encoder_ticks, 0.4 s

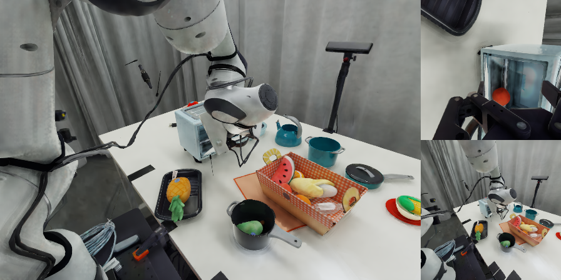R joints -32 23 46 -129 60 141 -38, 522 256 159, 2 78 -63, 2 63 78, 89. Camera 111 -339 557, 48 72 -50, 80 -59 -9
1679,2310,2571,586,2729,3651,1614,89

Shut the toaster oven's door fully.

1665,2285,2629,590,2820,3621,1599,89
